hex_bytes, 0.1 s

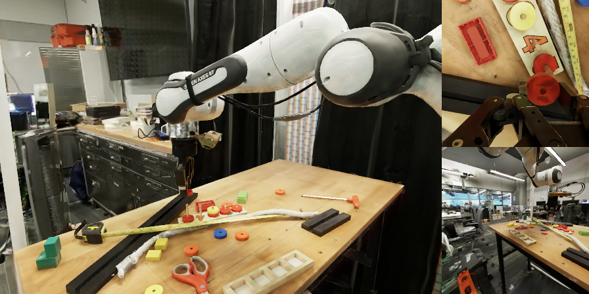R -116 306 751, -1 100 -2, -11 -3 -99, 36. Camera 407, -1 22 97, 100 3 0

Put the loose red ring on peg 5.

7F48168217FD7FD7F1FFF
